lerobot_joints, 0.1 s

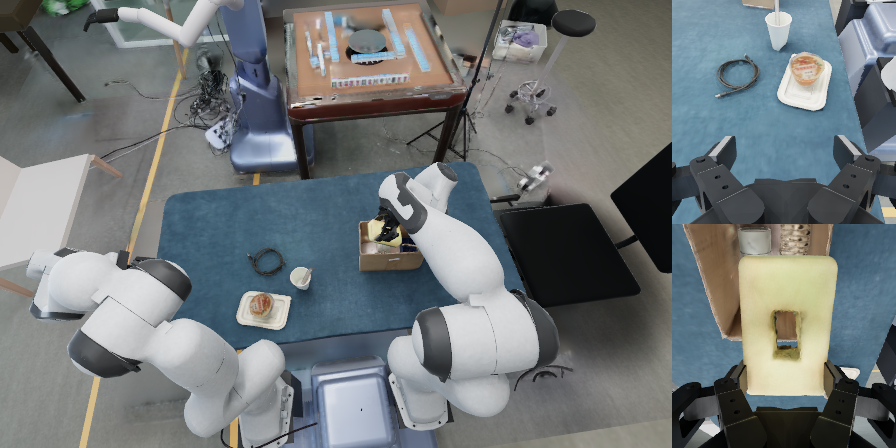R joints -11 -17 9 -144 38 122 25, 431 -175 258, 3 48 -88, -100 9 1, 62. L joints 35 13 20 -116 -29 88 109, 340 527 221, 1 -71 -71, -100 -3 1, 85. Camera -101 -3 1233, 50 -3 -86, -11 -99 -3
{"right_j1.pos": -11.4, "right_j2.pos": -16.6, "right_j3.pos": 8.6, "right_j4.pos": -144.3, "right_j5.pos": 37.6, "right_j6.pos": 122.0, "right_j7.pos": 25.2, "right_grip.pos": 72, "left_j1.pos": 34.9, "left_j2.pos": 13.4, "left_j3.pos": 19.6, "left_j4.pos": -116.0, "left_j5.pos": -28.5, "left_j6.pos": 88.4, "left_j7.pos": 108.9, "left_grip.pos": 100}

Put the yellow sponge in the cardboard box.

{"right_j1.pos": -11.2, "right_j2.pos": -12.6, "right_j3.pos": 7.8, "right_j4.pos": -142.4, "right_j5.pos": 40.4, "right_j6.pos": 123.9, "right_j7.pos": 22.7, "right_grip.pos": 73, "left_j1.pos": 34.9, "left_j2.pos": 13.4, "left_j3.pos": 19.6, "left_j4.pos": -116.0, "left_j5.pos": -28.5, "left_j6.pos": 88.4, "left_j7.pos": 108.9, "left_grip.pos": 100}
